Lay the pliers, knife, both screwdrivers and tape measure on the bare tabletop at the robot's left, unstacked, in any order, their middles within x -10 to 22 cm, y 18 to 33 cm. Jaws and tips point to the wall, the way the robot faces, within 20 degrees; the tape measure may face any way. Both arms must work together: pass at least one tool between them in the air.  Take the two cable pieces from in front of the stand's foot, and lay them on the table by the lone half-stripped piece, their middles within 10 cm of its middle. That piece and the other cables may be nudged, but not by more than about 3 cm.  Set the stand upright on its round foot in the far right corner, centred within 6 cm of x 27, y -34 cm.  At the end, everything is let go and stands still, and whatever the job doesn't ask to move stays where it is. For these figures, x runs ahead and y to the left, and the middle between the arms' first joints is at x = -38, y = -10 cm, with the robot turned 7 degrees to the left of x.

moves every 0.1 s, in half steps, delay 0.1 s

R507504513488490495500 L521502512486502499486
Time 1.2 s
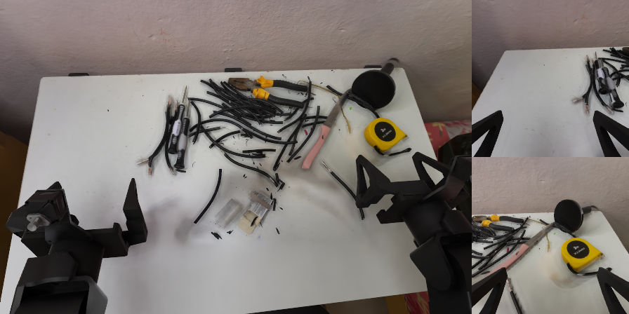C569 R569598288491535593600502509099e592597170 L457602276492539592600503508099e456596156

R518506522479480490500 L544504522470504498486
R540496546474470480500 L576486549462510497470
R548498552468464477500 L597480562454512496477
R553500559468466475500 L599482566450512496466
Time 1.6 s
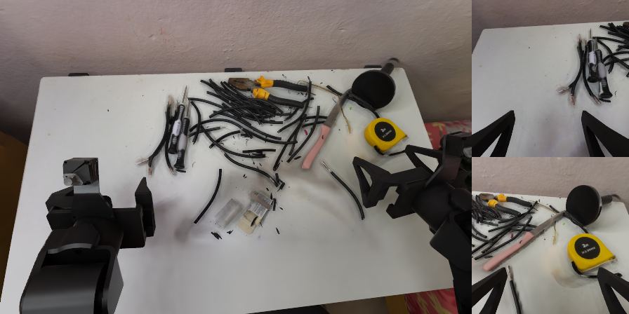C569 R570600291476554581596500528099e602594180 L465604279496564577600503503067e459597167

R548510554464466477500 L599494562446510494478
R540514551462464479500 L578510551458508497477
R548514554462466477500 L563522541470508498489e511476585
R546514546468472479495 L531546515480504500495e489486537
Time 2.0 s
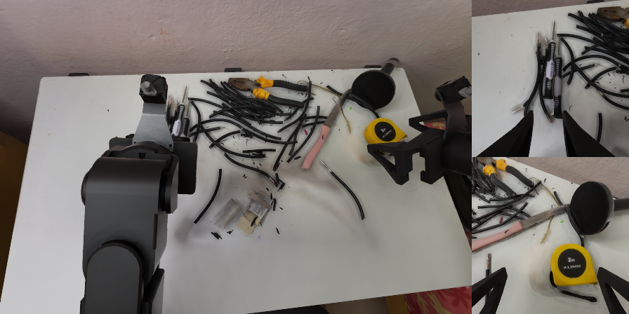C569 R576601300466577554583498555099e616583201 L483602290503585553600499496029e466594192

R541514538473480484495 L508554503490504503500
R527516516483492493500 L490536497496500504500
R519510510494502498500 L494518496
R512506499 L500508496
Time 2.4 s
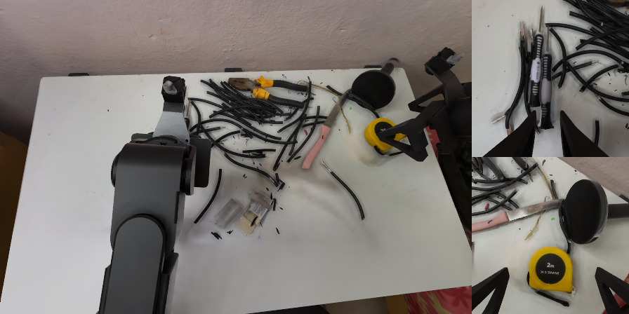C569 R580602306466586538575501566094e620574215 L486608291504588548600499494026e465593196

R510506497 L500508496
R510504497 L500508496
R510502499 L498508496
R510502499 L498508496
R506502499 L498508498
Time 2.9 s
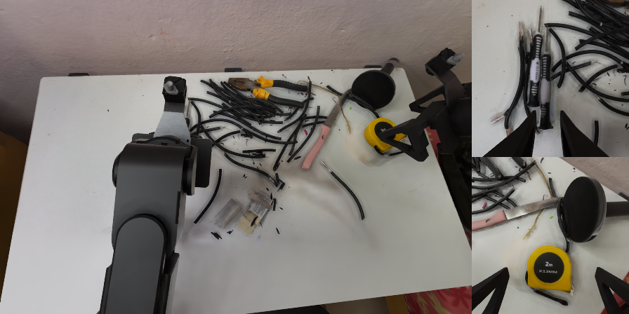C569 R581603306467586538576501565094e621573215 L486608291504588548600499494026e465593196

L498508498
L498506498
L498502498
hold
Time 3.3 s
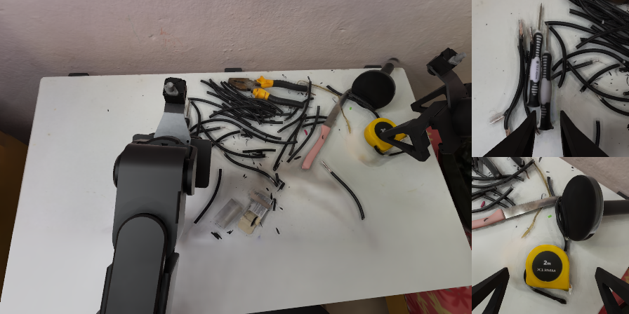C569 R581603306467587538576500565094e621573215 L486609291503588547600499494026e465593196

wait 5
R498516498 L496504496500502500500
R496532498500504500500 L493508493500506500500
R494542496498506498493 L493514493
R484544495498506500493 L494516498
R482532499 L502516500e484498501
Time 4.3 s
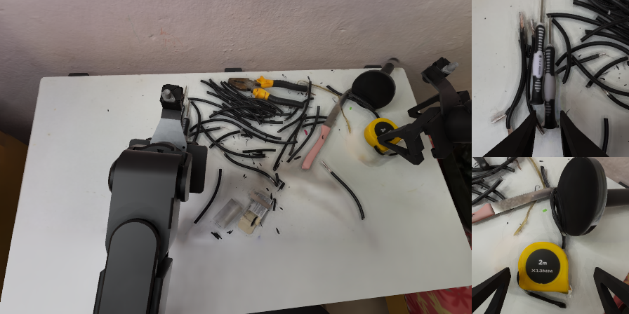C569 R583608306470587540578499562089e621574214 L484611290504588548600500492026e463593194

R474526498 L504520498e482496502
R476524498 L498522500
R478526498 L500520500
R478526496 L504514498498500498494
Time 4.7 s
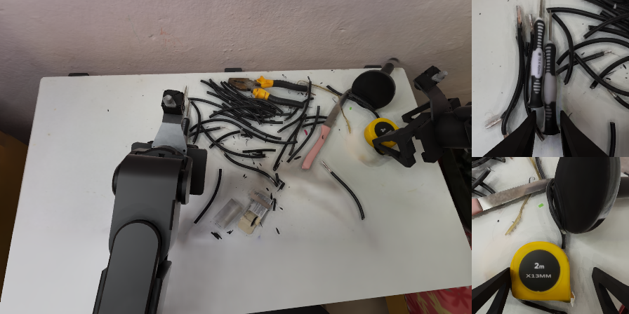C569 R583612307471587540579499561087e620575213 L484614290504588548600500492026e461593194

R478526496 L504508498498500498494
R478518498498498502482 L504506498498500498492
R478510498498498502482 L504504498e488496505
R480508500498498502460 L502504498498500498494e488496505
